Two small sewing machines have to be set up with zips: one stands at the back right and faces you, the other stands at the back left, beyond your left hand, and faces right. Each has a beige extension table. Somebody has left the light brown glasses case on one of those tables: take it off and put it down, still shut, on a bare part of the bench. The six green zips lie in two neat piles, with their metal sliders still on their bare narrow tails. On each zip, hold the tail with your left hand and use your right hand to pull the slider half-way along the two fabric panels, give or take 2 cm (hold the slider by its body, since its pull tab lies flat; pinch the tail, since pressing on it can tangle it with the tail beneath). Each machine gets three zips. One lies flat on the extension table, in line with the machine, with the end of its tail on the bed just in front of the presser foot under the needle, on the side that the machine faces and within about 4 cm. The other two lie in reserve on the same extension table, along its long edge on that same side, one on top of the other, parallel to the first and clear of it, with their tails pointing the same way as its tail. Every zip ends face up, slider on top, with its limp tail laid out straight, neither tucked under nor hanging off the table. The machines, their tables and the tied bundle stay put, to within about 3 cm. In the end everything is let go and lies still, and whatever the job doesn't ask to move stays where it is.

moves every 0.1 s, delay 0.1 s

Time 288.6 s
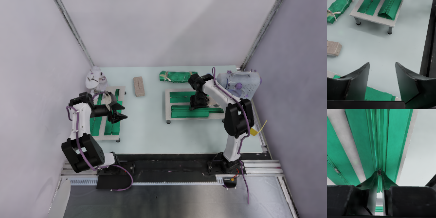C559 R540717376505600501497501400008 L448689357588535532535499406053

R493503498
R493503498
R493503498
R494503498
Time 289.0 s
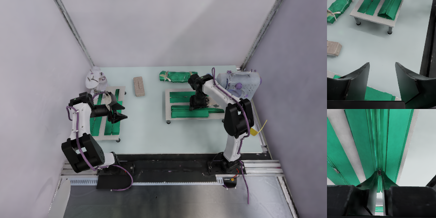C559 R539717376505600501498501400008 L448689357588535532535499406053

R496501498
R498500499
hold
hold
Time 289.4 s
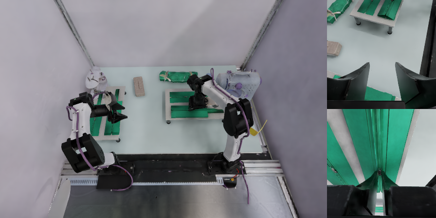C559 R538718376505600501498501400008 L448689357588535532535499406053

hold
R500500500499500501528
R500500500499500500528
R501500500500500500523
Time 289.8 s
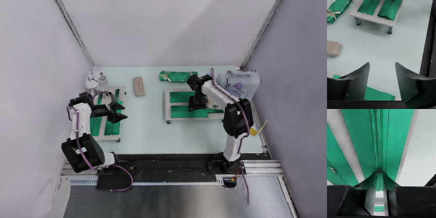C559 R538718375504600501498501400023 L448689357588535532535499406053

hold
hold
hold
hold
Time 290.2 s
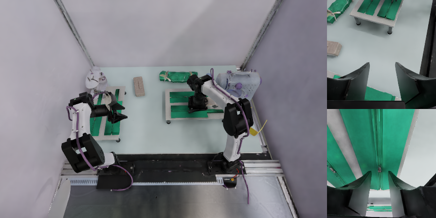C559 R538718375504600500498500400035 L448689357588535532535499406053

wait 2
R501493500
R500487500
R500477500
R500467501
R500463500501492500540
R502466495500484499540
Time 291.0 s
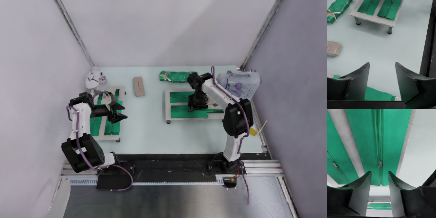C559 R538713376504600501499501400040 L448689357588535532535499406053

R503471491499476497540
R504473489500472496513
R504475490501470495509
R505478490502469493500
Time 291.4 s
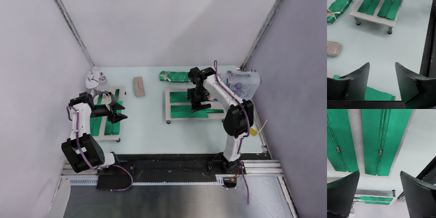C559 R537705375503600503516503401085 L448689357588535532535499406053

R504479489503468492500
R503479490505468491500
R504479490506468491500
R505478492507469490500
